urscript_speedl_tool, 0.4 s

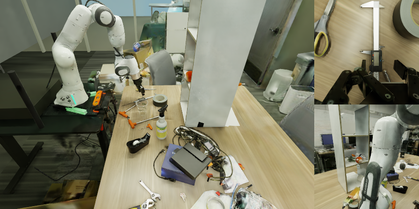R -133 796 1245, 21 97 11, 48 0 -88, 58. Camera 872, 0 59 80, 100 0 0

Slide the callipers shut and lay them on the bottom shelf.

speedl(in_tool([-0.024, 0.005, 0.058, 0.01, 0.02, -0.02]), a=5)
rq_move(69)
